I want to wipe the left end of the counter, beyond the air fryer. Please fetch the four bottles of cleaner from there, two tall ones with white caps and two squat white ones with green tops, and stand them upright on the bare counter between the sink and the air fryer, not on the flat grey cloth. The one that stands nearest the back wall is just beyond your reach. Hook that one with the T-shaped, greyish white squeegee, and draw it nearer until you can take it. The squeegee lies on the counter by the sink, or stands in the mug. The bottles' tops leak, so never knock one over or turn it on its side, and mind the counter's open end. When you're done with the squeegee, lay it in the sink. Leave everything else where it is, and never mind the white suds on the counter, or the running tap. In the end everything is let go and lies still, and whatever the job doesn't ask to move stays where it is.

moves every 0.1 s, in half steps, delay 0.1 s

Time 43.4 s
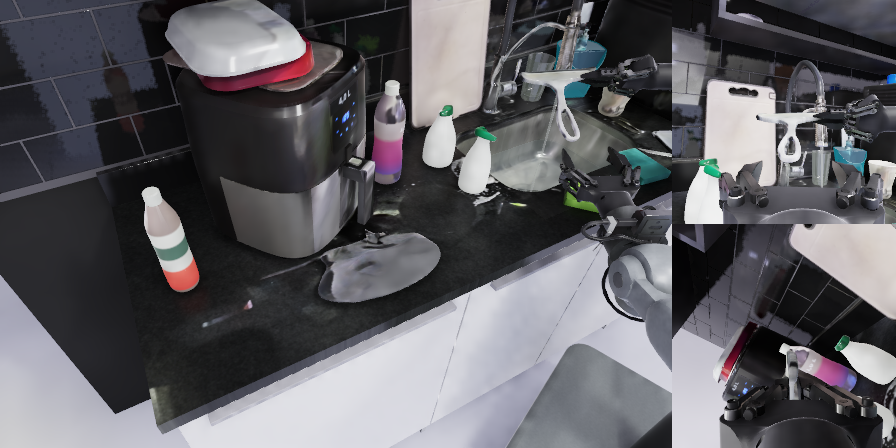C543 R620600464401505512510589545011e788589441 L610614420506490599600495494077e607601259

L489498553503502500486
L495498547501502499493
L500498538
L500496533
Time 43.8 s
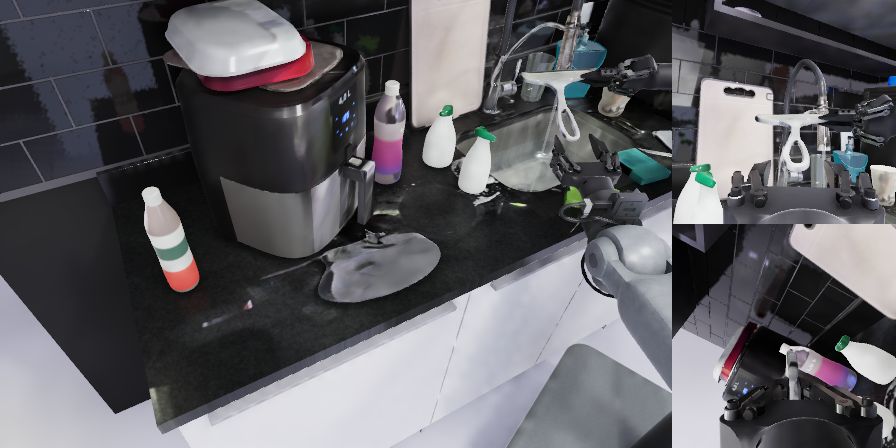C543 R620600464401505512510589545011e788589441 L608614430508489599599494492061e606607267

L502500518500500500460
L502500507501500501460
L501502501500500500460
L501500501500500500469
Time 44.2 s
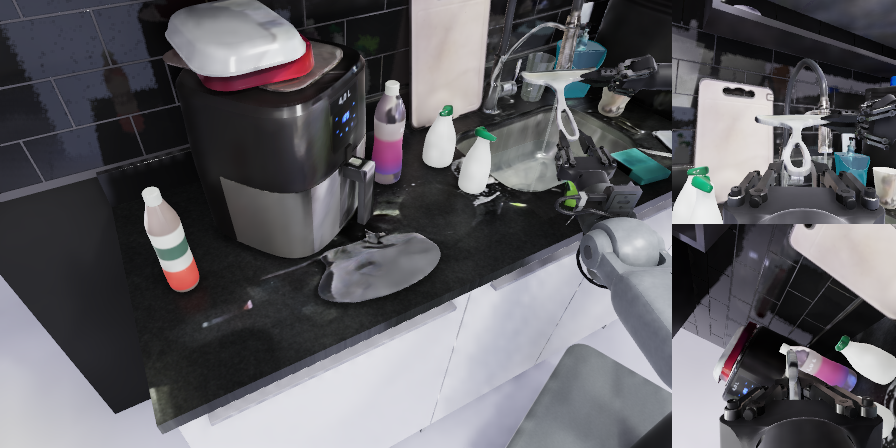C543 R620600464401505512510589545011e788589441 L608613433508488599599494492032e606610271

L503498500500500500469
L503498500500500500469
hold
hold
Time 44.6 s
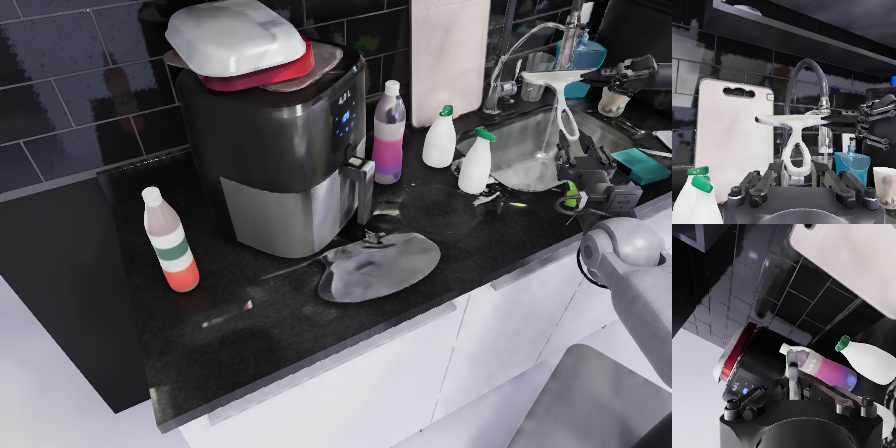C543 R620600464401505512510589545011e788589441 L608613433507488599599494492032e606610271

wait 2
R500500500500500500540
R500500500500500500540
R500500500500500500540
R500500500500500500523
R500500500500500500509
